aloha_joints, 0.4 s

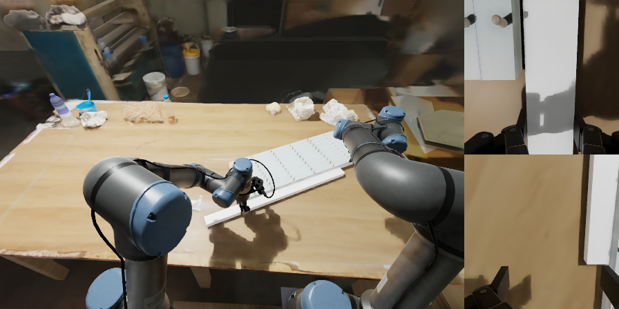R joints -107 -110 -91 -69 90 -132, 547 -608 165, -1 -1 -100, 90 43 -1, 88. L joints -119 -112 -115 -43 90 35, 396 -66 20, 0 0 -100, -91 -42 0, 44. Camera -117 -63 913, 70 5 -71, 6 -100 -1
[-2.079, -1.954, -2.002, -0.754, 1.575, 0.615, 0.50, -1.860, -1.920, -1.595, -1.207, 1.564, -2.312, 1.00]

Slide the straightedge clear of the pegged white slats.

[-2.118, -1.936, -2.027, -0.748, 1.573, 0.579, 0.04, -1.860, -1.920, -1.595, -1.207, 1.564, -2.312, 1.00]
